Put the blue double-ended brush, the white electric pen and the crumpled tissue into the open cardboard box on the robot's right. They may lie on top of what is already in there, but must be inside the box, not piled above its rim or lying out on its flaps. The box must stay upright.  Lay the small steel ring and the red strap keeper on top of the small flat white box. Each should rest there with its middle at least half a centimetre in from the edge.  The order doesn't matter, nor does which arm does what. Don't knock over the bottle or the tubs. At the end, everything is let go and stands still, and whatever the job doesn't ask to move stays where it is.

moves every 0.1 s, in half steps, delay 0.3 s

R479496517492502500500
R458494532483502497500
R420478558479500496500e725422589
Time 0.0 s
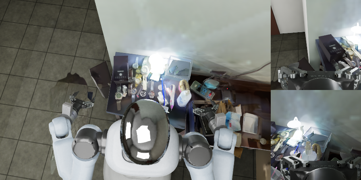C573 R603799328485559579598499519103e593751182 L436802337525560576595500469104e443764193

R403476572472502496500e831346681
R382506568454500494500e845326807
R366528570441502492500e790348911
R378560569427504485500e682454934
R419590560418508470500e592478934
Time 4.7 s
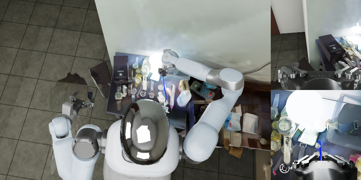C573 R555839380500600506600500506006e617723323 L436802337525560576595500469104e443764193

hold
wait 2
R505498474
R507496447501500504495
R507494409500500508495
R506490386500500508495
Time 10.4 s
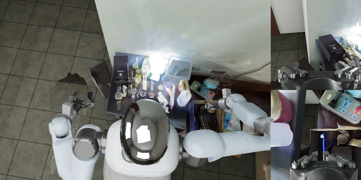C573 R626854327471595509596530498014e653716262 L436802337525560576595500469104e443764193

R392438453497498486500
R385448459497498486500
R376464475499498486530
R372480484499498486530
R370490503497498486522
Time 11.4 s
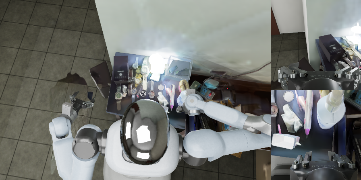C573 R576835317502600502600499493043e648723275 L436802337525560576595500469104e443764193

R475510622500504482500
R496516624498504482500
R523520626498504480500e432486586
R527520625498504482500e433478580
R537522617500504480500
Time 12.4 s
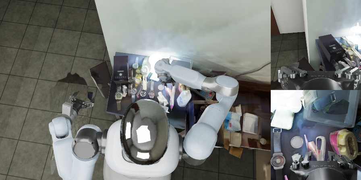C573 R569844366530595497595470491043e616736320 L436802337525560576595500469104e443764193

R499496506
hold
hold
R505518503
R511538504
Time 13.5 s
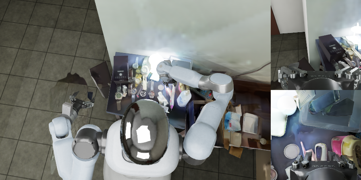C573 R574857367530595497595469491043e612737323 L436802337525560576595500469104e443764193

R506510501500498498460
R504504501500498498460e495494505
R502502502500498500466
R502502502500500500466
R502500502500500500466
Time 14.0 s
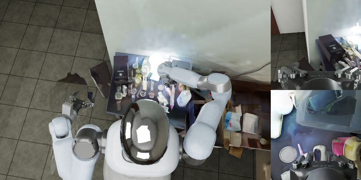C573 R575861367531595497595469491035e610737323 L436802337525560576595500469104e443764193

R498472500
R494444499
R486406501
R477384499
R476398501
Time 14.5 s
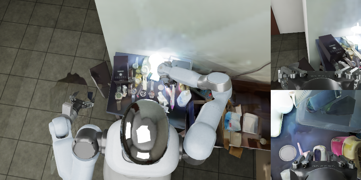C573 R575856367532595496594468492035e611734324 L436802337525560576595500469104e443764193

R480420500
R491458498
R497484503e501482504
Re498488502
hold
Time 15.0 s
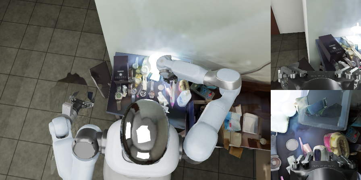C573 R571836366531595497595469492035e615724324 L436802337525560576595500469104e443764193

R496498501
R498498498
hold
hold
hold
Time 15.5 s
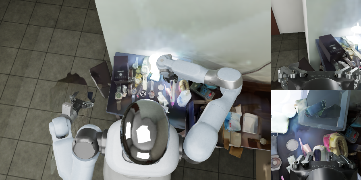C573 R571835366531595497595469491035e616722324 L436802337525560576595500469104e443764193

hold
R493500475501500504490
R485500448501500506490
R478500415500498510490
R471500392501496514490
R474502379499496516490
R475500374499496516490
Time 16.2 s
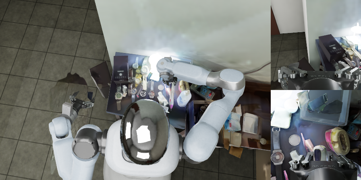C573 R568835357527596498596473490035e621722320 L436802337525560576595500469104e443764193

R505500378500496518490
R528500380500496518490
R561500393499498516490
R572500405499496516490
R598500432501498516490
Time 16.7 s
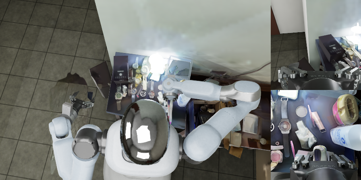C573 R568835328512599499599488492035e636720301 L436802337525560576595500469104e443764193

R606500449499498516490
R619502483501500514490
R622504507501502514490
R625520531501502514490
R619534548503502514490
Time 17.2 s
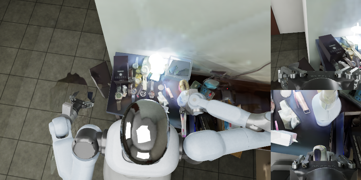C573 R590835312494600499600506496035e652712268 L436802337525560576595500469104e443764193

R607550563502502512490
R600562575501500512490
R592576575502500508490
R572588560500500510490
R552596534
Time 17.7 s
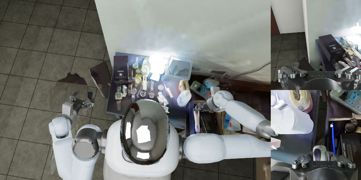C573 R614844325478598501598522496035e653709263 L436802337525560576595500469104e443764193

R544598525
R516598509
R509598504
R504594501
R505590503
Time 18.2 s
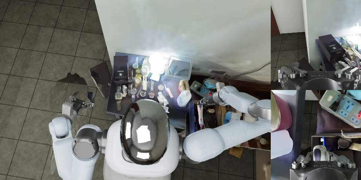C573 R623867336473596501596527497035e646717286 L436802337525560576595500469104e443764193

R506576501
R508564500
R509550502
R506542501
R504522501500502498514
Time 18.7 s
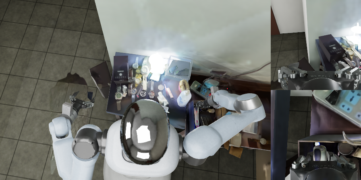C573 R622888336474596501596526497035e638732297 L436802337525560576595500469104e443764193

R502508502500500498508
R500500502502500500506
hold
hold
R504500499
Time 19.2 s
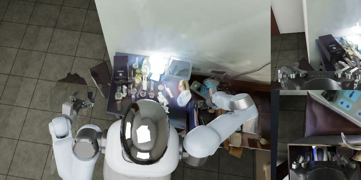C573 R623893336474597501597526496042e635738299 L436802337525560576595500469104e443764193

R504500499
R503500497
hold
hold
hold
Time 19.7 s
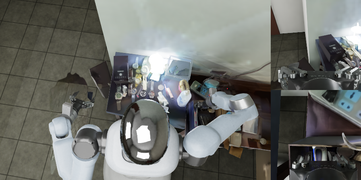C573 R623893336474597501597526496042e635737299 L436802337525560576595500469104e443764193

hold
R506476499
R512450499
R516418499
R509402492
R501388487
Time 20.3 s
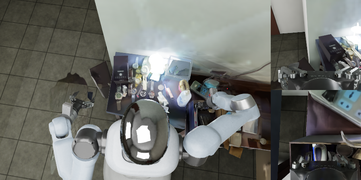C573 R624890336474597501597526496042e637734297 L436802337525560576595500469104e443764193

R495382485
R481384477500498502500
R467388468500496500500
R443400455504490499500
R427410446505486497500
